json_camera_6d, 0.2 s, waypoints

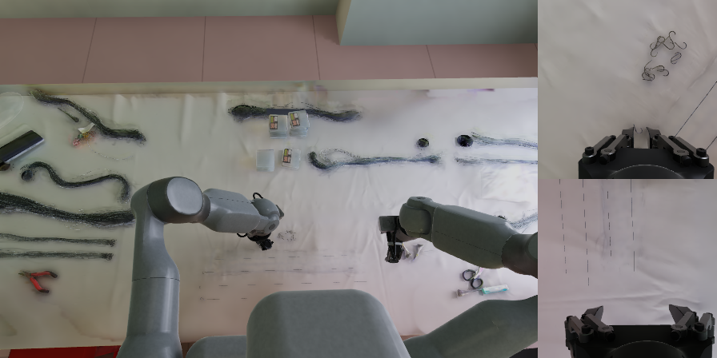R 370 217 1217, -1 42 91, -2 -91 42, 88. L -30 232 1326, -2 42 91, 62 72 -32, 18. Camera 1312, 2 -42 -91
{"right": {"position": [0.370, 0.217, 1.217], "rotation": [-1.000, 0.015, -0.020, -0.022, -0.907, 0.420], "gripper": 0.088}, "left": {"position": [-0.030, 0.232, 1.326], "rotation": [0.787, -0.552, 0.276, 0.616, 0.719, -0.320], "gripper": 0.018}}

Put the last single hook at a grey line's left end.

{"right": {"position": [0.370, 0.217, 1.218], "rotation": [-0.999, 0.016, -0.029, -0.027, -0.907, 0.420], "gripper": 0.089}, "left": {"position": [-0.031, 0.233, 1.328], "rotation": [0.787, -0.555, 0.270, 0.617, 0.719, -0.319], "gripper": 0.000}}
